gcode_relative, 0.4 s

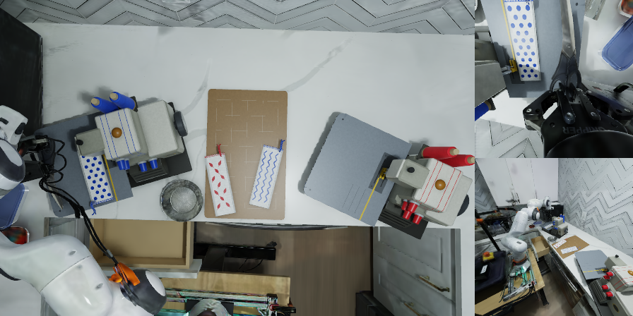R 555 494 152, 0 -1 -100, -32 95 -1, 22. Camera 536 -60 1147, 3 0 -100, 7 -100 0

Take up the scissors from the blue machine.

G91 G1 X-8.5 Y7.5 Z-4.9 A0.2 B0.0 C17.3 S0.0
